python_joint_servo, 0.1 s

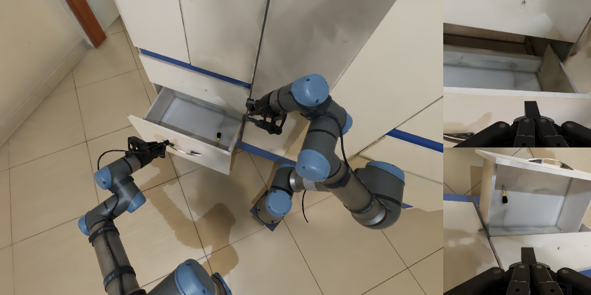R joints -73 -52 -88 -102 80 -105, 296 -404 619, 49 -3 -87, 77 49 41, 1. L joints -99 -104 -97 -48 31 49, 548 -141 409, 6 -88 -47, -95 -19 24, 0. Camera 81 4 1301, 27 -30 -91, -74 -67 0
right.servo_j([-1.271, -0.911, -1.543, -1.780, 1.395, -1.833])
right.gripper.move(0.001)
left.servo_j([-1.724, -1.807, -1.689, -0.841, 0.536, 0.847])
left.gripper.move(0.000)

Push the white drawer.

right.servo_j([-1.154, -1.080, -1.547, -1.872, 1.427, -2.005])
right.gripper.move(0.000)
